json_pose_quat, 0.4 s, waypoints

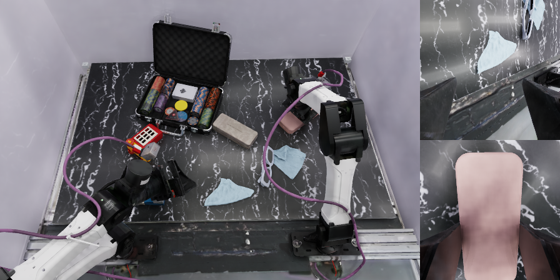R 468 -306 25, 32 -46 -83, -81 -59 2, 69. L 153 124 133, 58 -58 -57, -12 -75 65, 86. Camera -180 29 965, 50 1 -86, -2 -100 -2
{"right": {"position": [0.468, -0.306, 0.025], "rotation": [0.142, 0.854, -0.428, 0.259], "gripper": 0.069}, "left": {"position": [0.153, 0.124, 0.133], "rotation": [0.347, 0.886, 0.053, 0.305], "gripper": 0.086}}

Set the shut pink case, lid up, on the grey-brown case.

{"right": {"position": [0.465, -0.300, 0.071], "rotation": [0.137, 0.867, -0.404, 0.258], "gripper": 0.028}, "left": {"gripper": 0.087}}
